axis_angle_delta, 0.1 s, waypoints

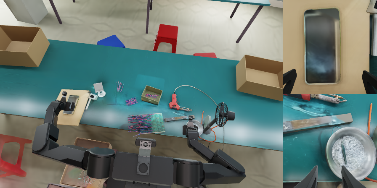R 350 -316 104, 57 -11 -82, 1 -99 14, 35. L 428 623 94, 45 -1 -89, -3 -100 -1, 99. Camera -102 18 1269, 52 3 -86, 10 -99 2

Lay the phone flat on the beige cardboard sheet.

right position: 0.0 0.0 0.0; rotation: -0.26 0.94 0.24 0.9; gripper: 3.5
left position: 0.0 0.3 0.4; rotation: 0.42 -0.84 0.35 0.2; gripper: 10.0
